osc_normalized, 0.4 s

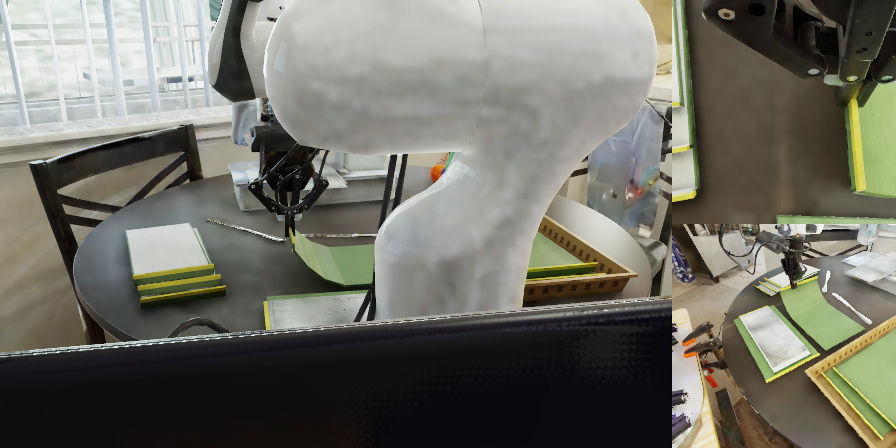R 526 80 87, -2 0 -100, 2 -100 0, 4. Camera -407 143 433, 93 -14 -34, -15 -99 0

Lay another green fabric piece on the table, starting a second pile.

[-0.002, 0.133, -0.201, 0.004, 0.001, -0.002, 1.00]
